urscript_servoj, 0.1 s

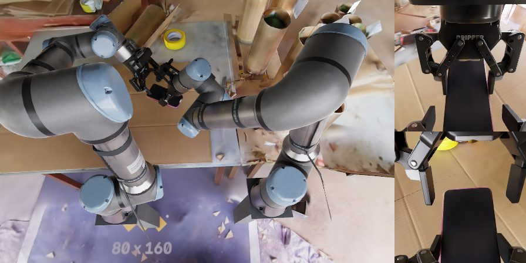R joints -36 -104 -125 -6 94 -6, 439 113 121, 27 50 -82, 88 -47 0, 75. L joints -78 -99 -106 -89 64 136, 459 146 161, -27 -51 -82, -88 47 0, 88. Camera -159 -20 928, 45 -1 -89, -4 -100 -1
servoj([-0.6227, -1.8186, -2.1805, -0.1122, 1.6453, -0.1124]) # right
rq_move(37) # right
servoj([-1.3595, -1.7351, -1.8484, -1.5532, 1.1133, 2.3653]) # left
rq_move(0) # left

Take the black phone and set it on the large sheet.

rq_move(154) # right
servoj([-1.3580, -1.7444, -1.8566, -1.5379, 1.1136, 2.3686]) # left
